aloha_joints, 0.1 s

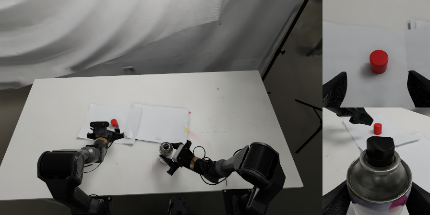R joints 59 105 -21 0 -56 0, 222 14 101, 54 75 -39, 81 -58 0, 61. L joints -1 99 -22 1 -35 -3, 358 285 75, 81 -4 -59, -4 -100 1, 71. Camera -84 44 943, 54 -1 -84, -4 -100 -1
[-0.019, 1.720, -0.383, 0.026, -0.618, -0.048, 0.71, 1.037, 1.837, -0.370, 0.004, -0.979, -0.002, 0.61]

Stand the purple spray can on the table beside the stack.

[-0.022, 1.718, -0.382, 0.024, -0.613, -0.049, 0.70, 1.037, 1.832, -0.370, 0.000, -0.961, 0.000, 0.20]
